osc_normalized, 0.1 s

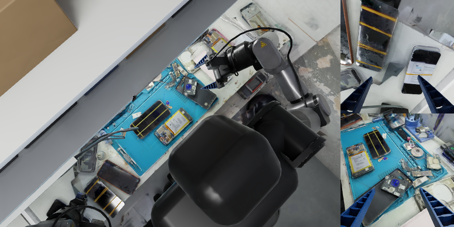R 279 -279 90, 35 66 -67, 88 -47 0, 87. L 231 407 94, 4 3 -100, -45 89 0, 87. Camera 152 15 1051, 11 -10 -99, -69 -72 0

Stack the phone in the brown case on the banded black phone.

[0.000, 0.000, 0.000, 0.000, 0.000, 0.000, -0.71, -0.001, 0.011, -0.006, 0.000, 0.000, 0.000, -0.73]
